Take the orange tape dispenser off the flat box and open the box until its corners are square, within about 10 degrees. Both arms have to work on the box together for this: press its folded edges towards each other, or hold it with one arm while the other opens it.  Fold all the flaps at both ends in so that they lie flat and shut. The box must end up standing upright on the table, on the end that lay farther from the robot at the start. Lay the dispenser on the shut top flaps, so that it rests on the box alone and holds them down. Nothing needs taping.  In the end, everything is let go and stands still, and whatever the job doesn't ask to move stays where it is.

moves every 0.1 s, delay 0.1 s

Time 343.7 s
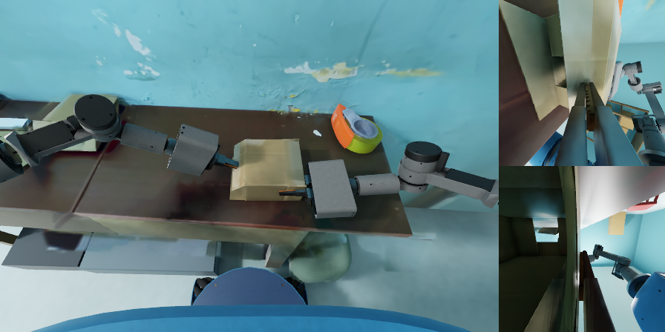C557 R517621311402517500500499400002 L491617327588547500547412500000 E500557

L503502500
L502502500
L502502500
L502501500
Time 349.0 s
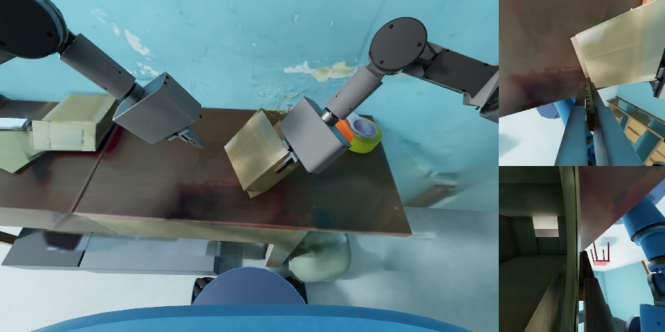C557 R514608318448582477540500408002 L472595326553585500585447500000 E500557

R498498501506487489498
R499499501506487489498
R499499500507487489498
R499500499508487490498
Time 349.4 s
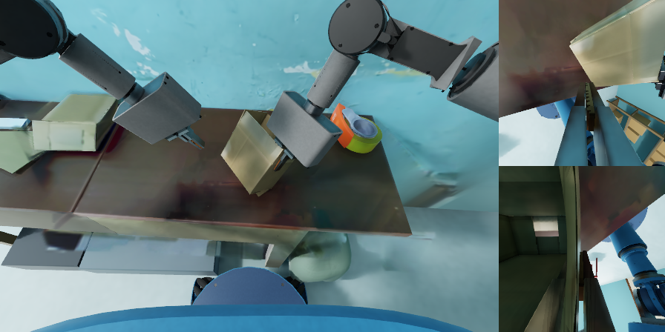C557 R514607319467592477557500418002 L472595326553585500585447500000 E500557

R500501499508487490498
R502501499508487491498
R502501499509486492498
R504502500509486492498
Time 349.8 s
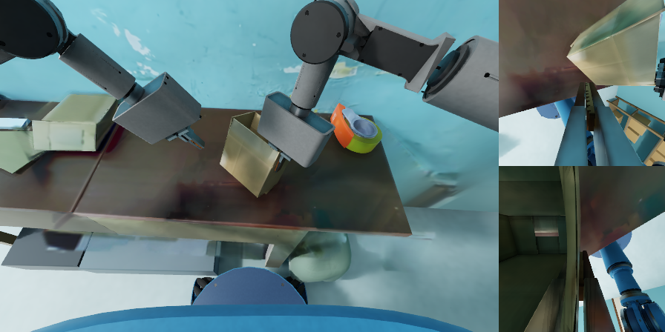C557 R514607319484598485572501431002 L472595326553585500585447500000 E500557

R504503499508487492498
R505503499509486493498
R506503500510486494498
R507503500510486495498
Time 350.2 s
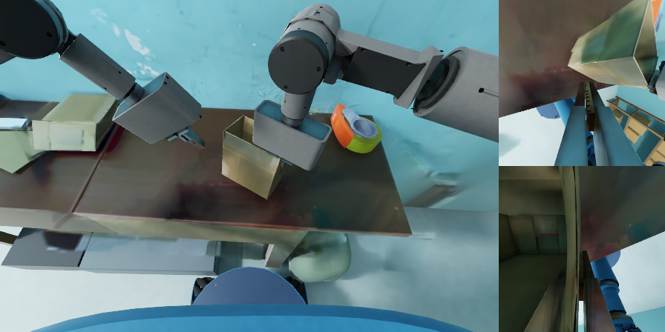C557 R516609318497600497586501448002 L472595326553585500585447500000 E500557

R508504501510486495498
R509503503508486496498
R508502503506487497498
R506502503504491498498
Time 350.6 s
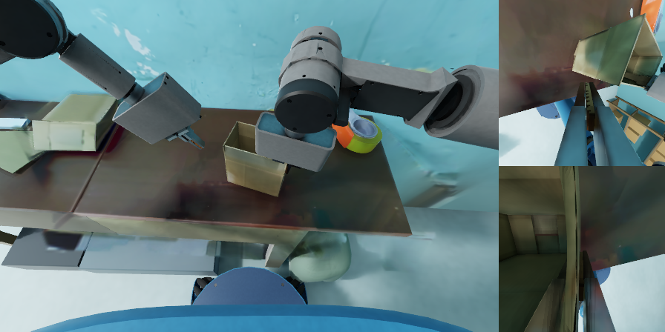C557 R520609319504599511595500468002 L472595326553585500585447500000 E500557

R506501504502493500498
R506501504501493500498
R505501504501493500498
R504501503501493500498
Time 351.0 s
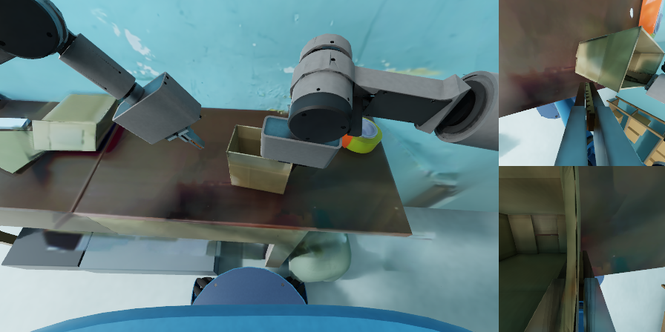C557 R523610320503599514598500480002 L472595326553585500585447500000 E500557

R505500503501494500498
R503500502
R502501502500498500498
R503501503500496500498
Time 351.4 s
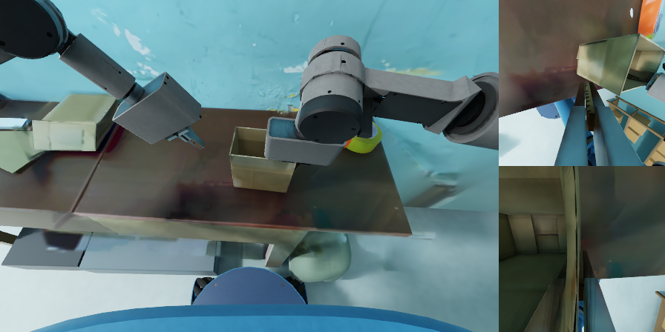C557 R524610321502599516599500487002 L472595326553585500585447500000 E500557

R503500503500495500498
R503500502500496500498
R503501502501497500498
R502501502501497500498
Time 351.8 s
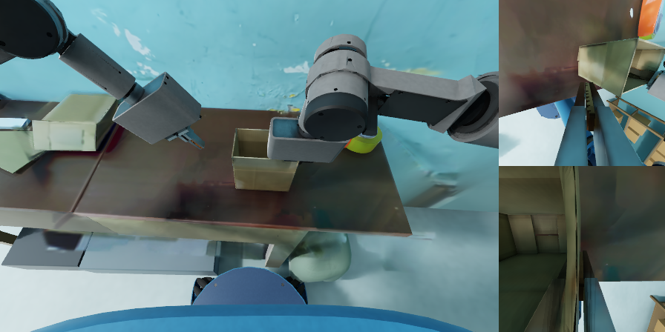C557 R526610323501599516600500493002 L472595326553585500585447500000 E500557

R502500502500497500498
R502500502500497500498
R502501501
R502500501500498500498
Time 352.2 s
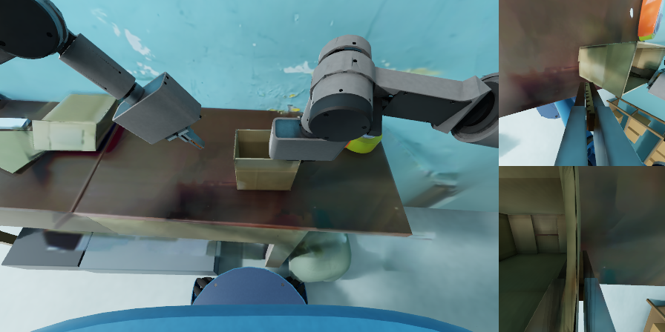C557 R526610323500599517600500498002 L472595326553585500585447500000 E500557

R501500502
R501501501
R501502500
R501503501
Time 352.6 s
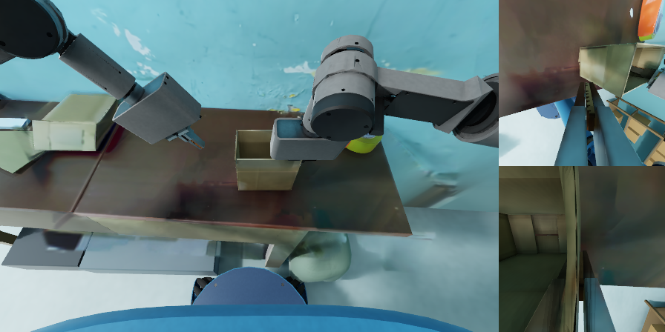C557 R527611324500599517600500500002 L472595326553585500585447500000 E500557

R500503501
R500502500
R500502500
R500501500500499500524
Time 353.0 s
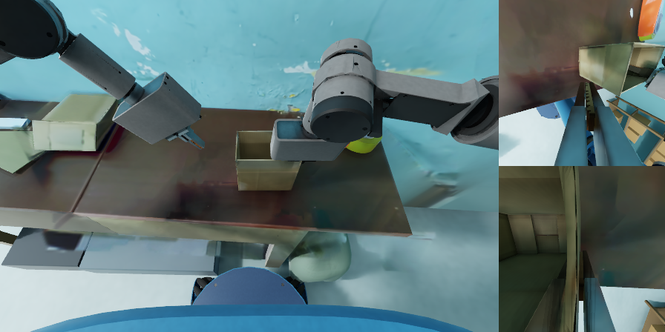C557 R527612324500599517600500499002 L472595326553585500585447500000 E500557

R500500500500499500524
R500500500500500500507
hold
hold
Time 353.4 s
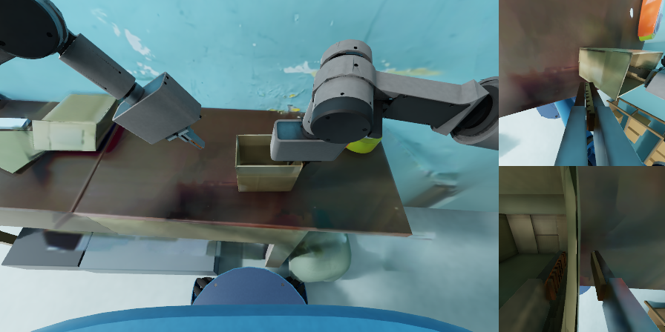C557 R527612324500599517600500500026 L472595326553585500585447500000 E500557

hold
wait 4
R500495499 L505502500
R500489498 L510503501
R500487498 L512503501
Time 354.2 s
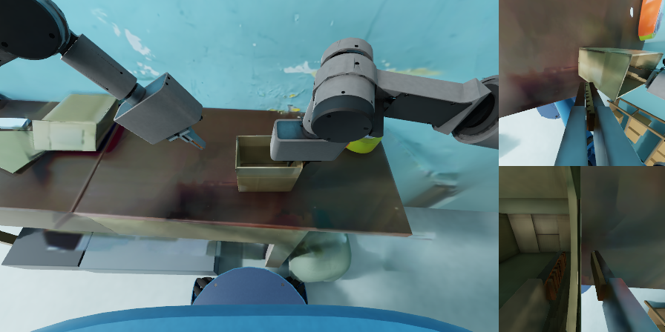C557 R527610323499599517600501500026 L473595326553585500585447499000 E500557

R500486498 L512504501
R500487498 L512504501
R500487498 L512504501
R500486498 L512504500
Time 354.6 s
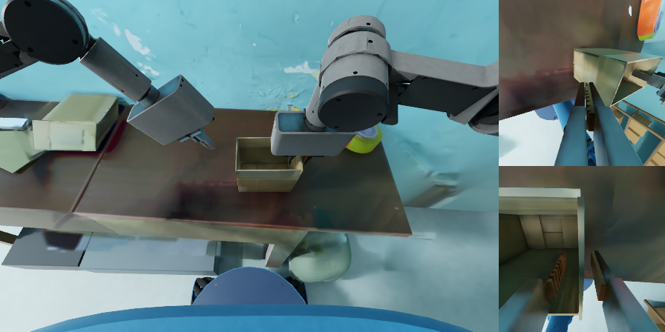C557 R527605322499599517600501500026 L478597327553585500585447499000 E500557

R500486498 L512503500
R500487498 L512503501
R500487498 L512504501
R503488500501500505495 L507502500
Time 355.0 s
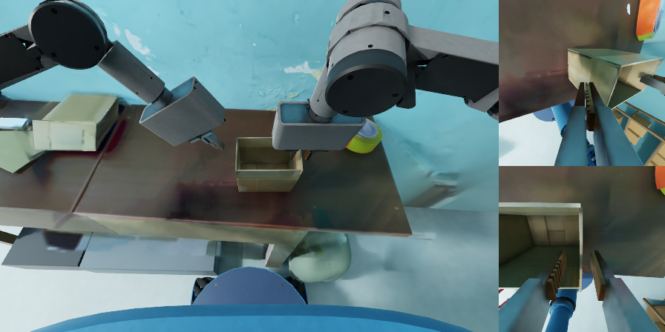C557 R527599322499599517600501500026 L484598327553585500585447499000 E500557

R506489503502499510495
R509493507503499513491
R510496509503500514492
R507498506501500509500
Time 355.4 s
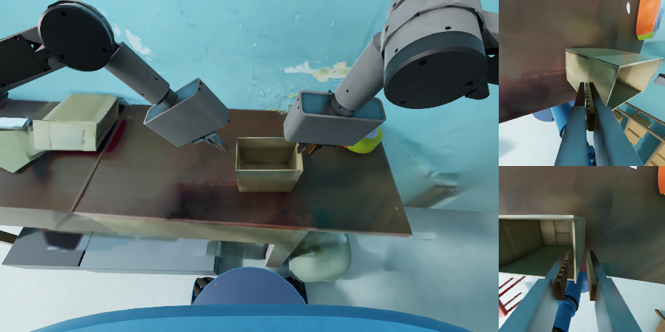C557 R529595323484597520599516502015 L485599327553585500585447499000 E500557

R508499506501500508494
R507499505502499510494
R507499506502500510500
R506500505502500510492
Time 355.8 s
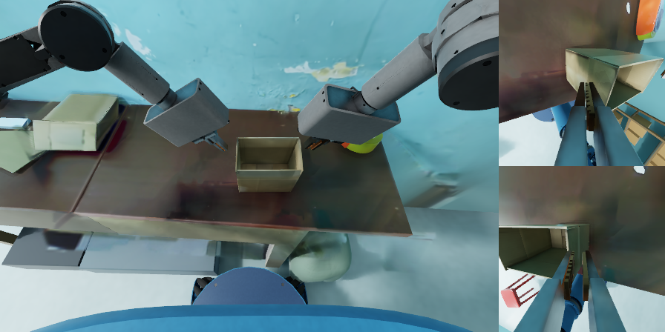C557 R532594325470593522595529504008 L485599327553585500585447499000 E500557

R506500505502499510492
R506501505502500509500
R504501503501500506500
R502503502
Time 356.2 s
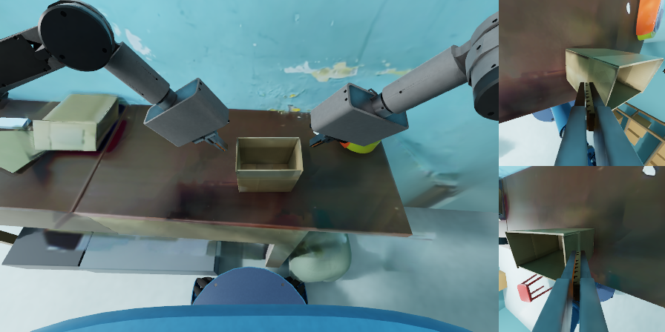C557 R534594327458587524591542506000 L485599327553585500585447499000 E500557

R499504501
R498505500
R499505500
R499504500
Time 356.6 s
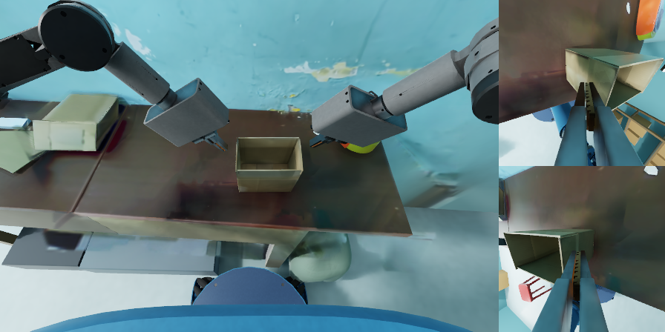C557 R534595328457587524590543506000 L485599327553585500585447499000 E500557

R499503500
R499503500
R499503500
R499503500
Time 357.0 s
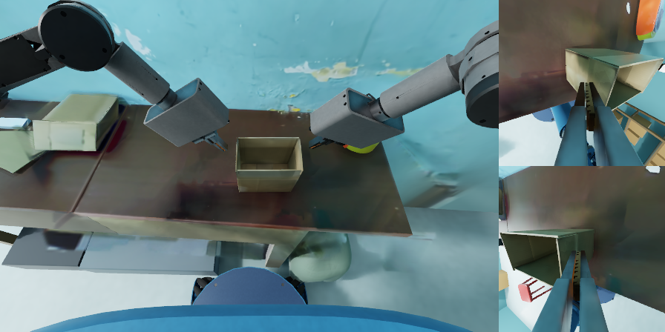C557 R533596328457587524590543506000 L485599327553585500585447499000 E500557

R500503500
R500503500
R499503500
R499503500
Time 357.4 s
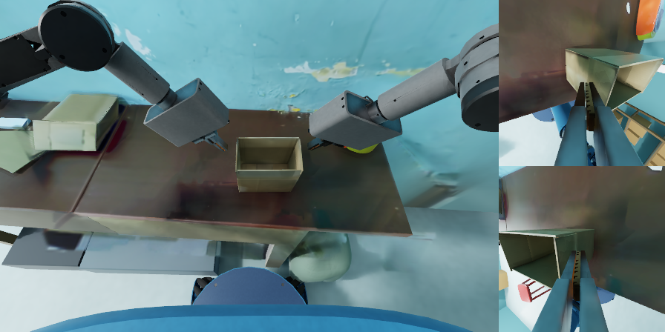C557 R533598328457587524590543506000 L485599327553585500585447499000 E500557

R499502500
R499502501
R500503501
R499503500
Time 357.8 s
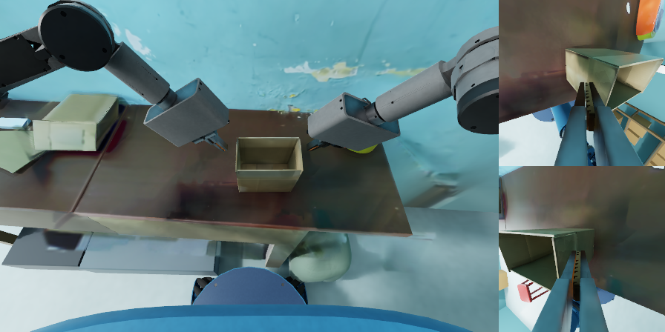C557 R533599328457587524590543506000 L485599327553585500585447499000 E500557

R499502500
hold
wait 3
R499501494 L502501495
R497501489 L504501489
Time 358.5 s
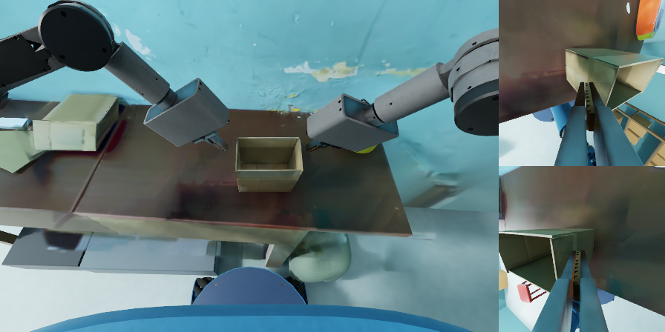C557 R533599327457587524590543506000 L485599327553585500585447500000 E500557

R496501488 L505501487
R496501488 L505501488
R498501492 L503501492500499500500
R494500497 L507500497
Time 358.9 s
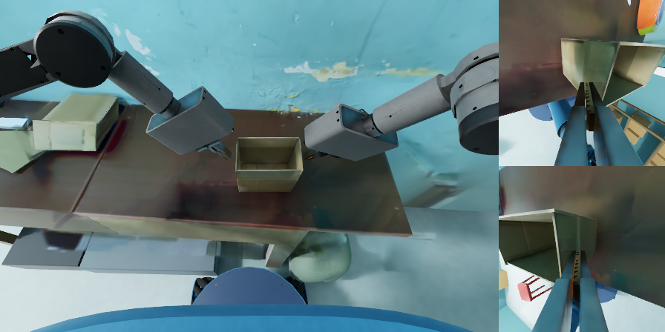C557 R531600322457587524590543506000 L487599322553585500585447500000 E500557

R488500499 L512500499
R491501500 L508501500
R492500500 L508501500
R490500500 L511500500
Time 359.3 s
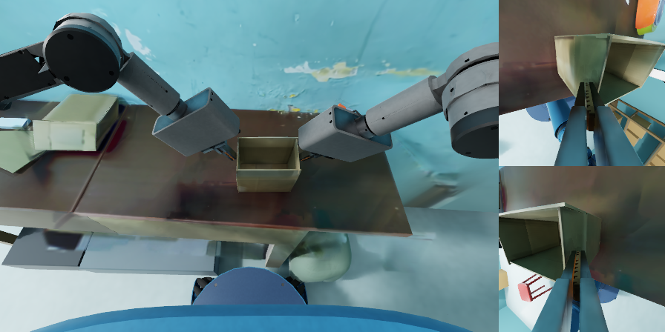C557 R528600322457587524590543506000 L490599321553585501585447500000 E500557

R488502500 L513502500
R488504500 L512505500
R492503499 L507504500
R494504500 L506504501
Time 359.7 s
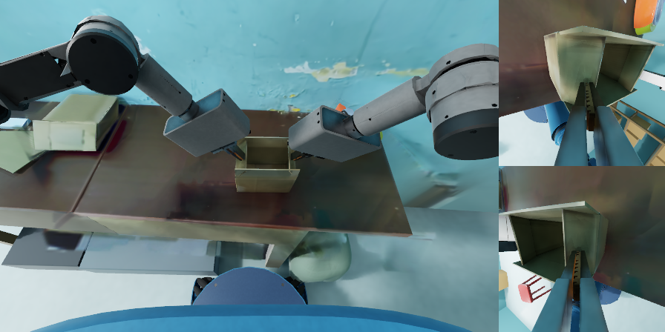C557 R523600322457587524590543506000 L495600322553585501585447500000 E500557

R493505501 L507506501
R493505500 L507506501
R495506500 L505506502
R495507501 L504506502
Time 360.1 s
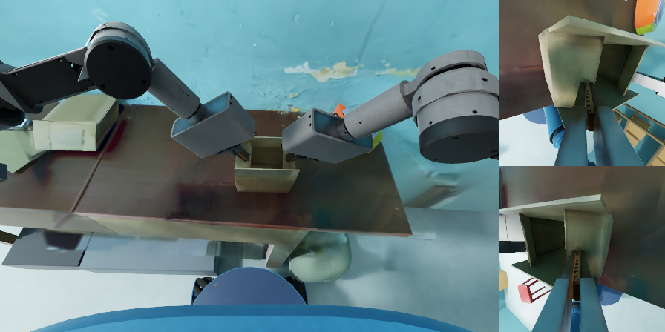C557 R521602322457587524590543506000 L498602322553585501585447500000 E500557

R496506502 L503505502
R497505501 L502504501
R498504502 L502504502
R499504502 L501505503
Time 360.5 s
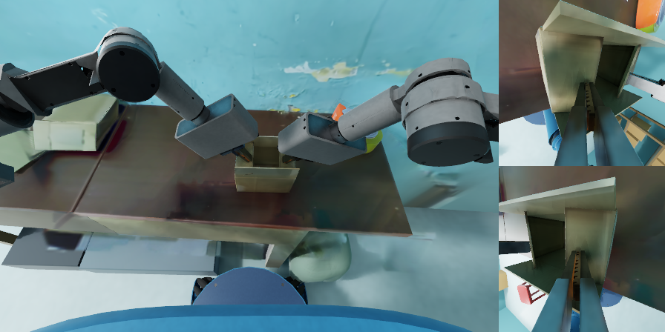C557 R519604323457587524590543506000 L499604323553585501585447501000 E500557

R499505502 L501505502
R498504501 L501503501
R499503501 L501503502
R500503502 L501503502
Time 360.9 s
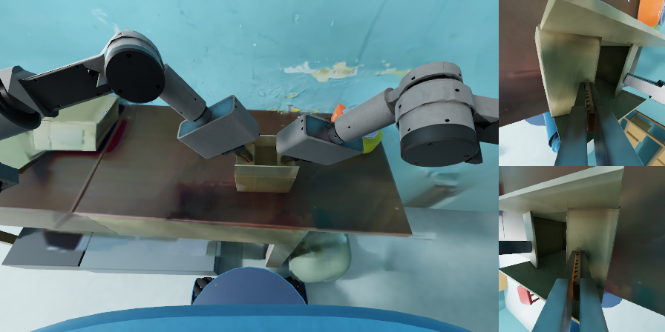C557 R519606324457587525590543506000 L499605324553585501585447501000 E500557

R500503502 L500503502
R499502502 L500503502
R499502502 L500503502
R500502501 L500502501
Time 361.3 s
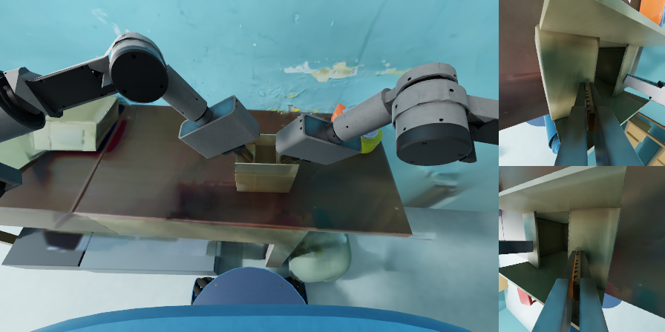C557 R518606324457587524590543506000 L499606325553585501585447501000 E500557

R500502501 L500501501
R500501502 L500501502
R500501502 L500502502
R500502502 L500502502
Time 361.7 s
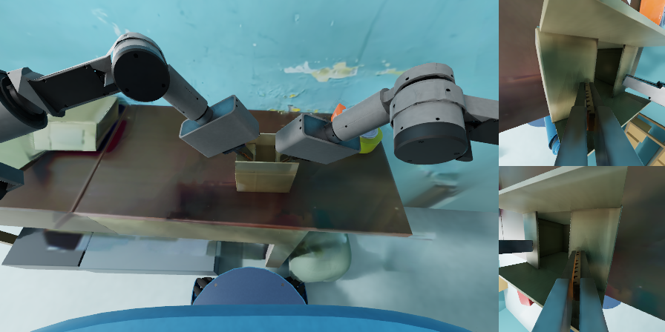C557 R518607325457587525590543506000 L500606326553585501585447501000 E500557

R500501502 L500501502
R500501501
R500501502 L500501501
R500501502 L500502502
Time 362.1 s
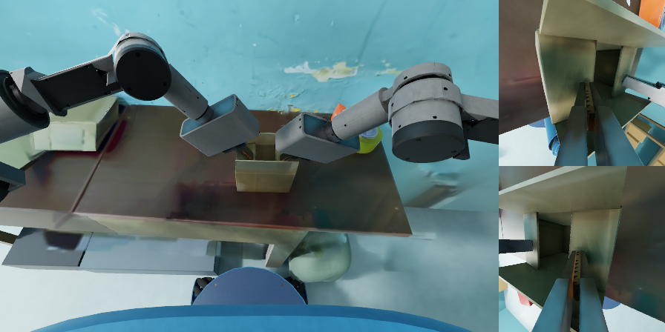C557 R518607326457587525590543506000 L500607327553584502584447501000 E500557

R500501502 L500502502
R500501502 L500501502
hold
hold
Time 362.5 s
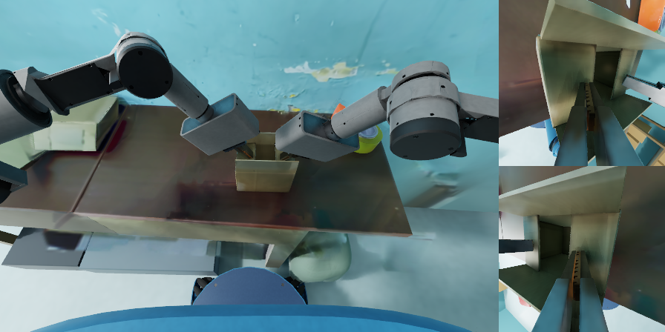C557 R519607327457587525590543506000 L500607328554584502584446500000 E500557

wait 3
R500495500 L500495500
R501489500 L499489500
R501487500 L499487500
R501487501 L499486500
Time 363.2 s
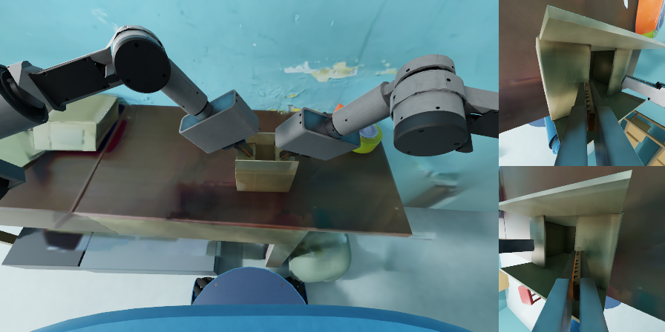C557 R518605327456587524590544506000 L499604328553585501585447500000 E500557

R501486500 L499486500
R501486500 L499487500
R502487500 L499487500
R502489500 L499489500
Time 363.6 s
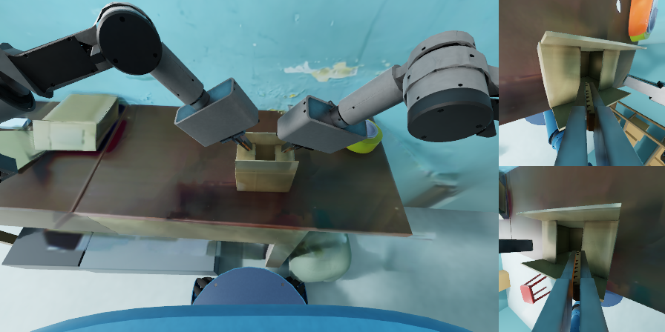C557 R518599327456587524590544506000 L499598328553585501585447501000 E500557

R498492496500500501500 L502493505
R494494491 L506494509500501498500
R493495490501501502500 L507494510499501497500
R494495490 L506495511499500497500
